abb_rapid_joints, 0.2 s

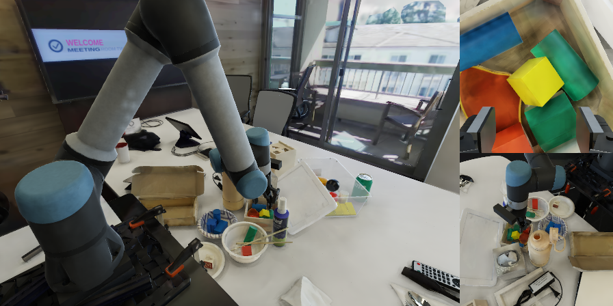R joints -204 -52 122 -169 -87 -33, 544 -80 102, 16 -1 -99, 16 -99 3, 48. Camera -10 -479 645, 62 64 -44, 71 -70 -2
MoveAbsJ [-204.0,-52.0,122.2,-168.7,-86.8,-33.0], vmax, fine, tool0;
g_MoveTo 48.1;

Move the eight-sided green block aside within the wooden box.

MoveAbsJ [-204.0,-51.3,122.4,-170.1,-87.4,-37.3], vmax, fine, tool0;
g_MoveTo 48.2;
